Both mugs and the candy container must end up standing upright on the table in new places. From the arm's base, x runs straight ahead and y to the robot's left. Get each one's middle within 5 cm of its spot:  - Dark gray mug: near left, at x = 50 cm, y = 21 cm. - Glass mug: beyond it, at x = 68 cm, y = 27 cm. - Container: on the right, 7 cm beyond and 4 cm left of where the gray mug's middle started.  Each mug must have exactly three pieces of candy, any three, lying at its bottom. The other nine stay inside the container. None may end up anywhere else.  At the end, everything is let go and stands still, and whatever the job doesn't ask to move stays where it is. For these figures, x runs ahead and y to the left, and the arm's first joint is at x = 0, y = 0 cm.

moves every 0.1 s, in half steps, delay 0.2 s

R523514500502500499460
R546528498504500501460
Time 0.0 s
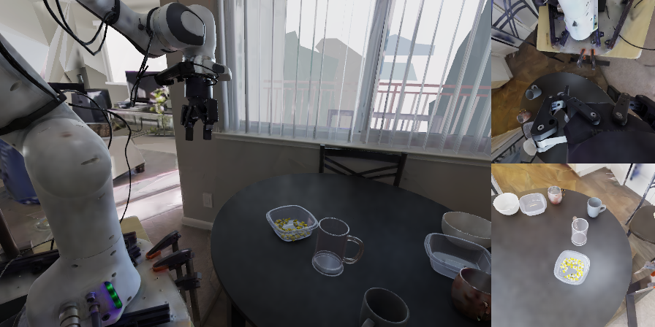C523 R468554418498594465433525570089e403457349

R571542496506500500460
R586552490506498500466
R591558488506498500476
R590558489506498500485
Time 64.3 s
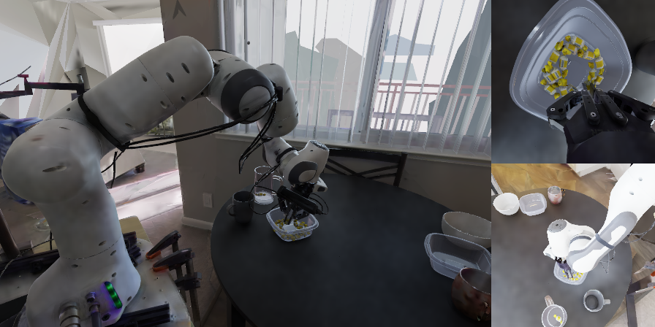C523 R542651464478597514418474551014e492511391

hold
R500472500
R500444500
R502414499
R507388502
R503372509499500498490
R499368515
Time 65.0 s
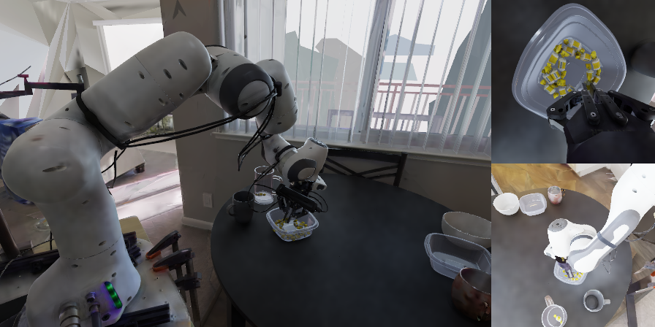C523 R542646464479597513417475550014e490507390

R486378533499500496490
R478390546496500495490
R473402559495500493490
R470410569495500491490
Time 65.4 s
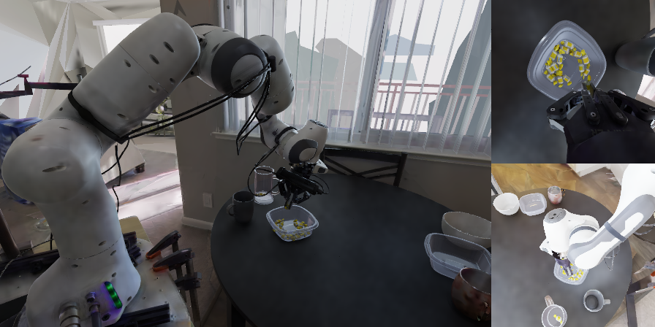C523 R541630467481597512417478551014e486498390

R472414570494498489490
R476416568491498488490
R482418566491498486490
R486420567489498487490
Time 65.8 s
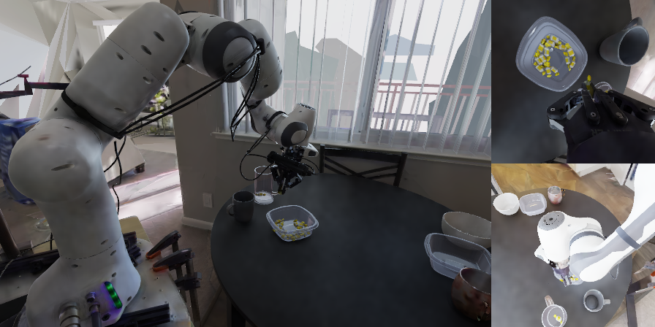C523 R534620477484598511416481551014e480492394

R488426572490498484490
R491432580490500484490
R490442584490500484490
R490452589491500486490
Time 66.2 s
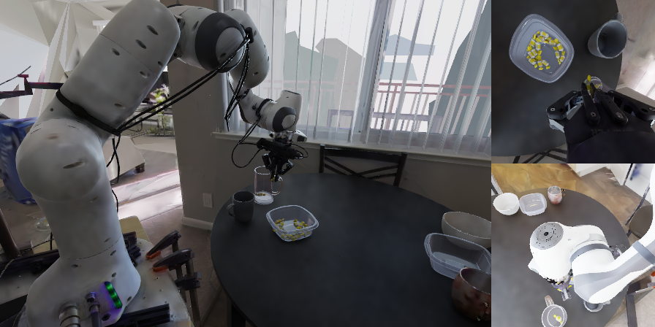C523 R528612487490599507415488552014e474490399

R489464593491500486490
R491474599491500486490
R495500598493500488490
R498520594494500489490
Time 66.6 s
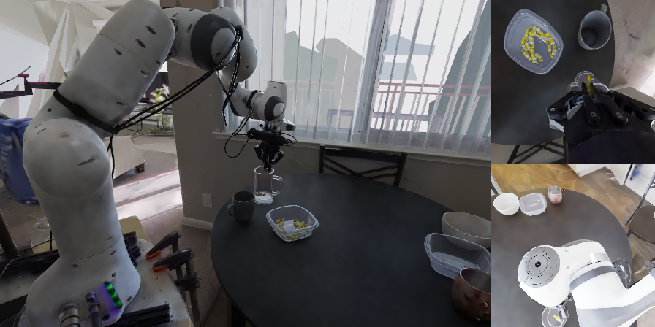C523 R522607499495600503415494552014e470491405

R509544571495500491490
R520556548495500493490
R529554532
R532534524
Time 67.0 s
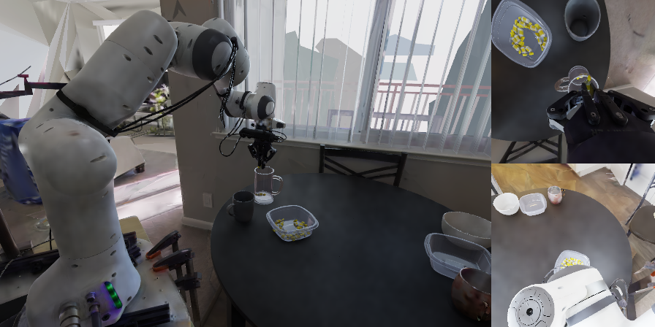C523 R517613508498600500415498552014e468497411

R534524524
R528522519
R525524521
R523520522
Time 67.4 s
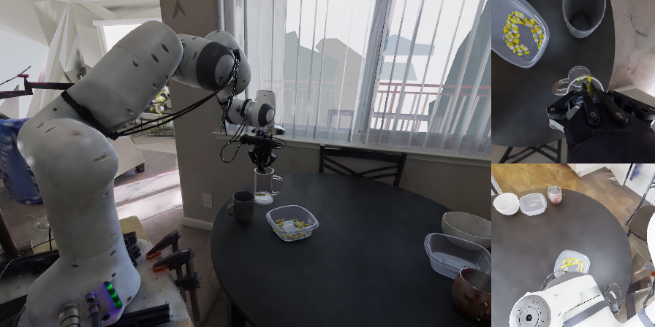C523 R519619508498600499415499553014e469502414

R523516523502498495490
R525514523502498495490
R525512523502498495490
R525512523504498492490
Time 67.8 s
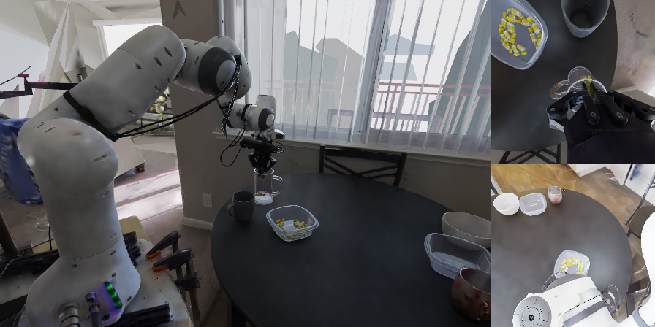C523 R518623508497600499415498552014e470504415

R526506525504498492490
R523500523502498493490
R523496522502498495490
R521496522
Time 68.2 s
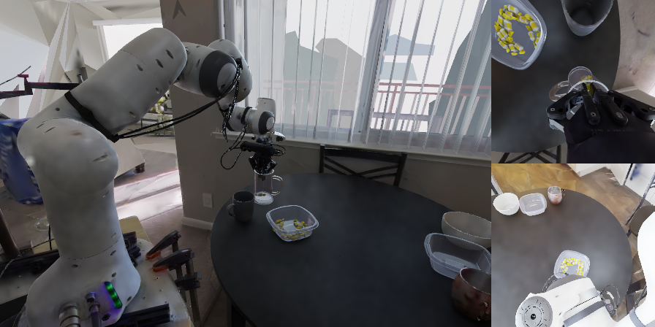C523 R519625508498600499415499552014e470505415

R521496522
R521496522
R520494520
R517494517
R512492510
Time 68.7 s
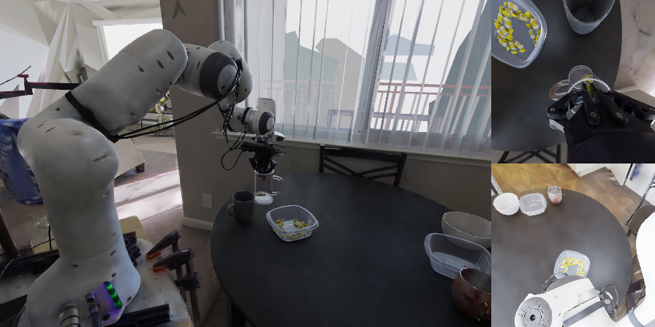C523 R520625510499600500414499552014e470506415

R506494504
R502496499
R499498496
R498498494
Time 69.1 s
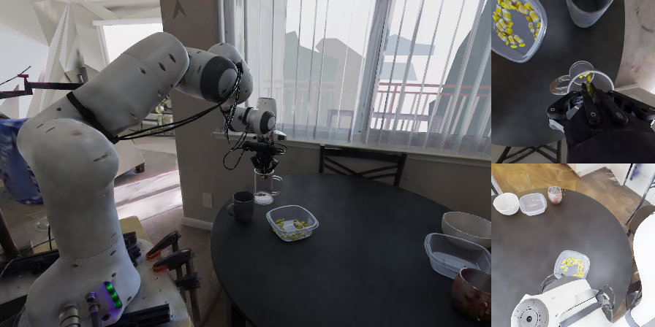C523 R522625512500600501414500552014e470508416

R496498495
R497498497
R497498497
hold
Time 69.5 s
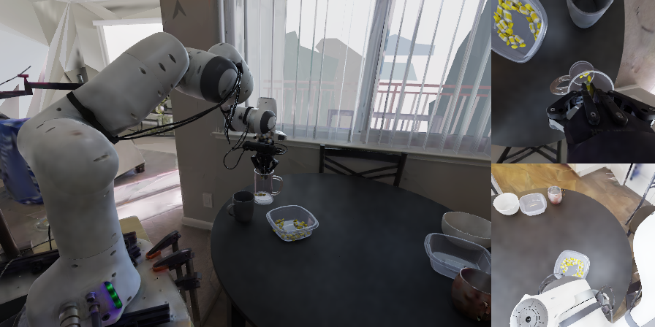C523 R522625511500600500414500552014e470508416

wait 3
R499496498500500500514
R499496498500500500511
R499494498500500500511
R499492498
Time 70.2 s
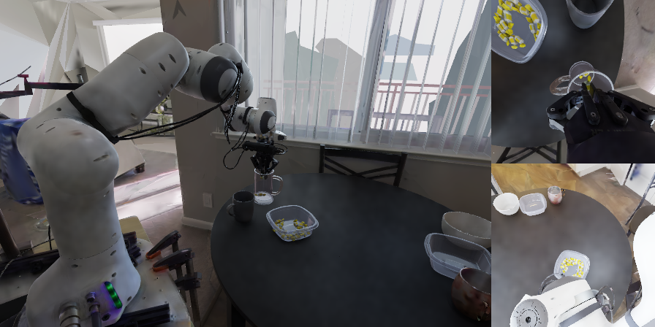C523 R522625511500600500414500552021e470508416

R499468498
R499442498
R499420496
R498406494
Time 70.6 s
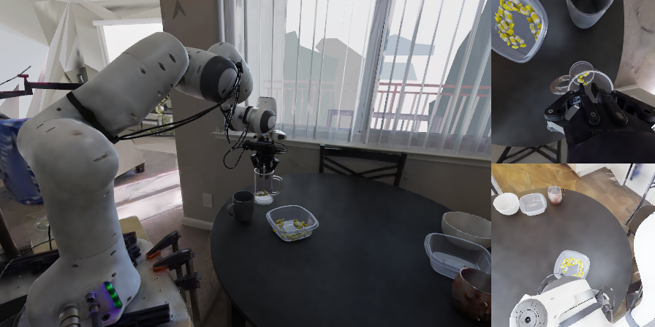C523 R522622511500600500414500552025e470506416

R504414475501494502500
R509430454501490504500
R516460432499480504500
R522482415500472506500
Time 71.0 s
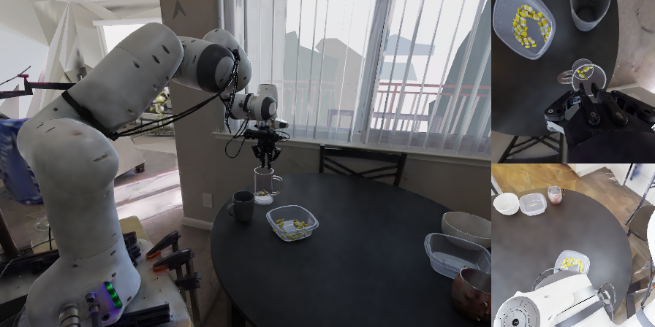C523 R525609511503600499414503550025e469501413

R522496409500466506500
R522502409502460506500
R522506413506456504500
R521508418508454504500
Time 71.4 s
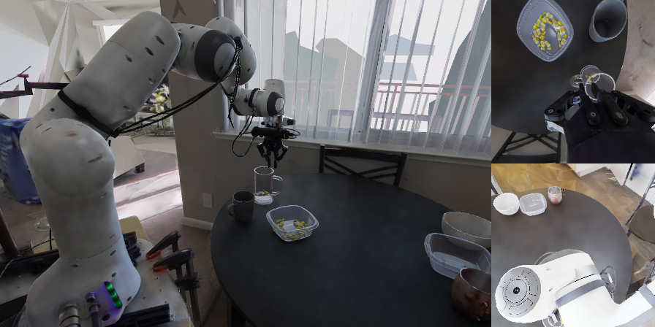C523 R531607498501600497407502538025e471495407

R519524425507452502500
R518536432507452502500
R516548439506452500500
R514554446506450500500
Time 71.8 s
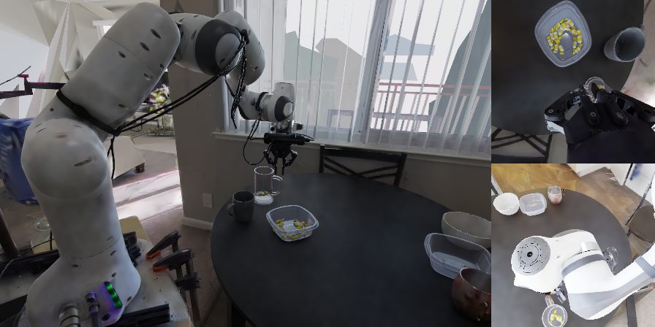C523 R537611486500600497401500516025e474492401

R516558450507452502500
R517560453509454501500
R520560461509458501500
R518556468509464501500
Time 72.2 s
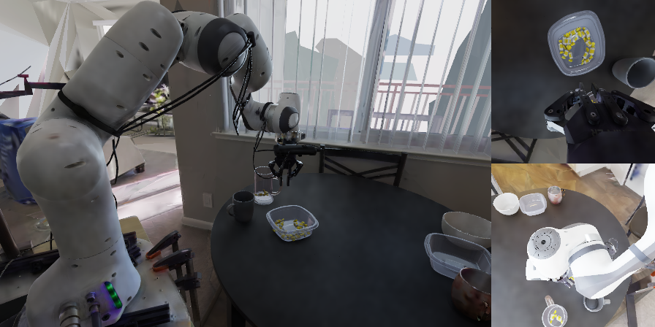C523 R540619476500600496400500493025e478492397

R513546478509470501500
R506530494509480501500
R504524499511484500500
R503520501511486500500
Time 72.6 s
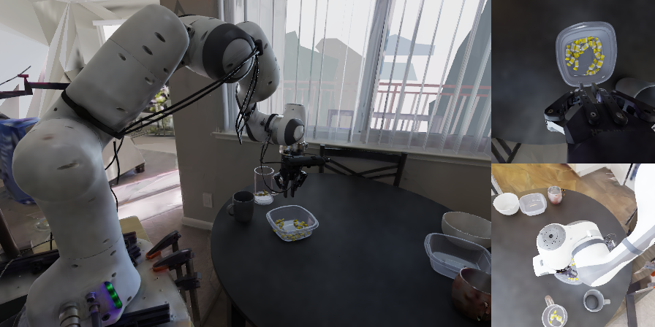C523 R544626469500600496402499478025e481494395

R504520499511488500500
R504520499509490501500
R504520501509490501500
R503520503509490501500
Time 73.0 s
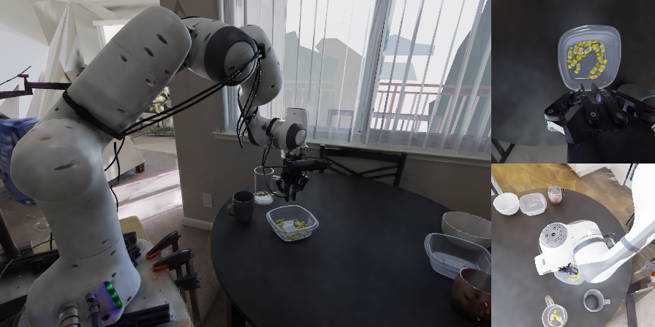C523 R545628467500600496404499473025e482496394

R503520503511490500500
R502518506511492500500
R501514508511494500500
R500508511509496501500
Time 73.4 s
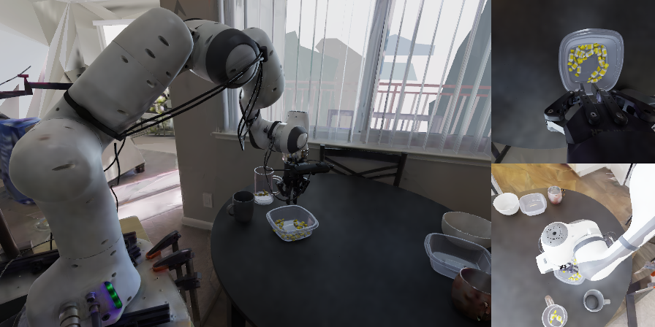C523 R546630465500600496405499470025e483496393

R497504514509496501500
R497504514509496501500
R497504514509496501500
R498504511508498499500
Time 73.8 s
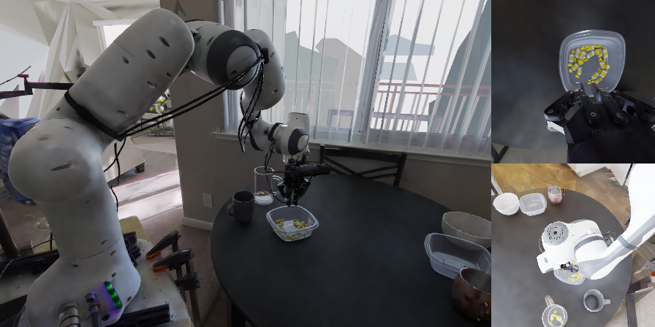C523 R546631465500600497405499469025e484497393

R499504504
hold
hold
hold
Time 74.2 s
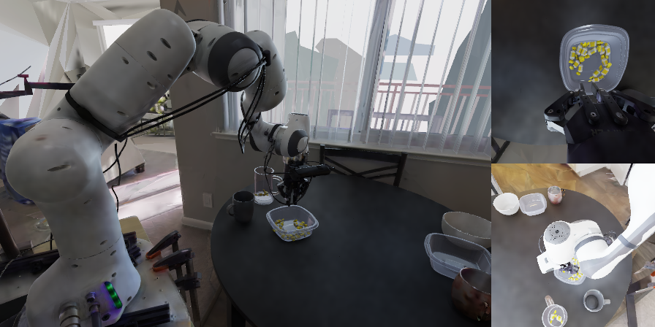C523 R546632466500600500405500468025e485497392

hold
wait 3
R511518490502500493500
R520536480503500486500
R524556472506502481500
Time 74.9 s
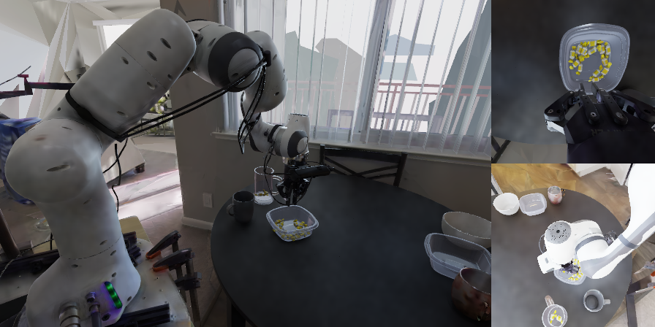C523 R546632466501600501405501467025e485498391

R523566470505504479500
R515552477503504484500
R509544488500504489500
R509536497499504492500
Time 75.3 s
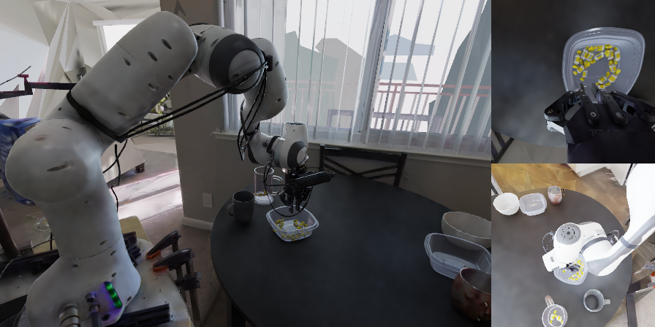C523 R549640462509599505406510467025e486499391

R511526500499504492500
R511526500498504494500
R510528498498504494500
R511522500497506497500
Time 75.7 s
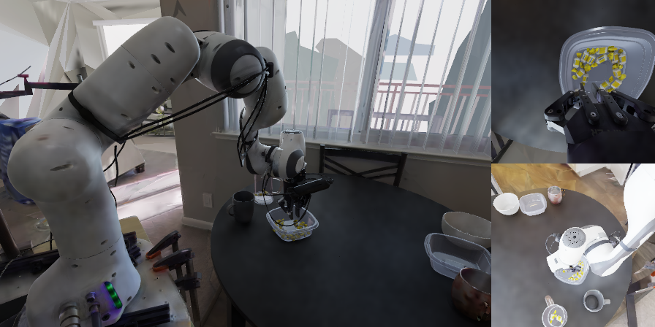C523 R549644462511599506407513466025e487502393

R511522500497506497500
R513522502497504497500
R517520505498504494500
R517524505498504494500
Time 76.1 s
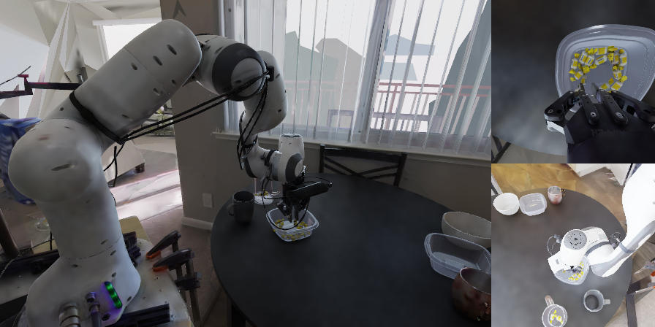C523 R548647461511599506406512467025e487503393

R517526506498504494500
R517526506496504495500
R519520506496504495500
R518516504496506495500
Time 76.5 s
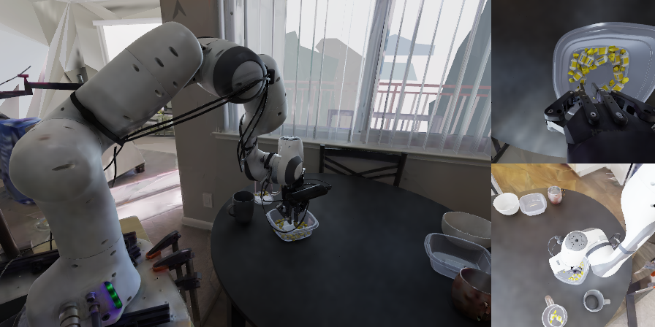C523 R548649461511599506407513466025e488504394

R516514503497506497500
R515514501497504497500
R513512502497504497500
R513512502497504497500
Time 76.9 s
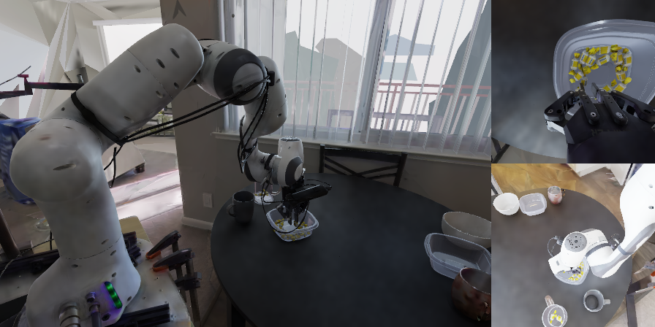C523 R548649462511599506407513467025e488505394

R511512502
R510506505
R508502504
hold
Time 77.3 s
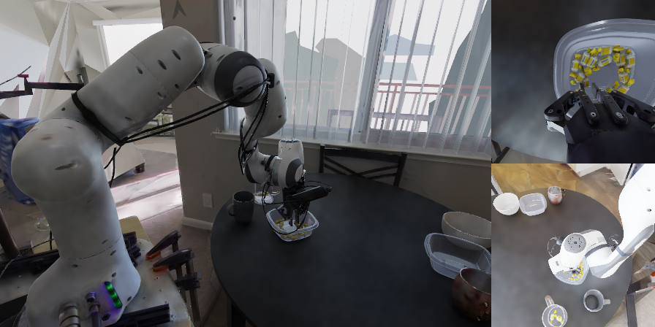C523 R549651462513599505406514468025e488507395

hold
R499500496
R498500494
R498500494
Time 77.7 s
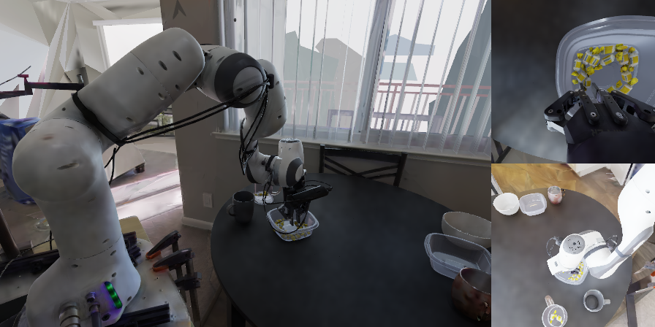C523 R550651462513599505406514468025e488507396

R498500494
R498500494
R497500497
R497500497
R497500497
R497500497500500500475
R497500497500500500475
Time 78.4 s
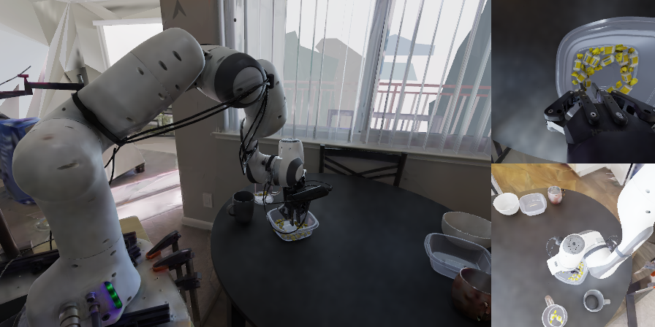C523 R550651462513599505406514468025e488507396

R497500497500500500478
R497498499500500500488
R497498499500500500488
R497498499500500500488
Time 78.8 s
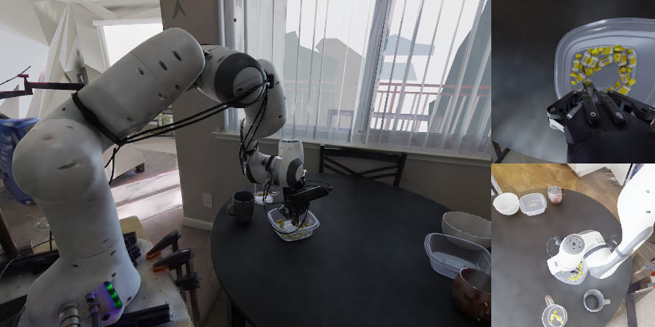C523 R550651462513599504406514468013e487507396

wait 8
R498472501
R497444499
R498416501
R500394500
R494384506
R487382511502502506490
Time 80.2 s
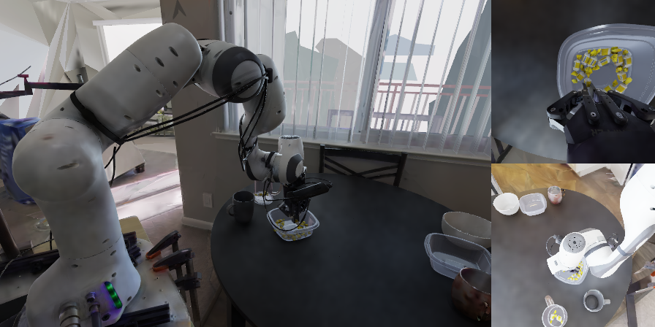C523 R551645462514599504407515468013e486502395

R476394528501502508490
R466404542502500510490
R457418558502500510490
R454426568502498510490
